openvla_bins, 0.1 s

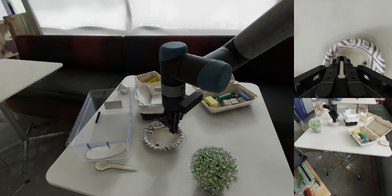R 97 108 649, 9 83 55, -72 44 -55, 7. Camera 517, -8 -83 -55

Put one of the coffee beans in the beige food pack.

145 116 137 128 128 128 1
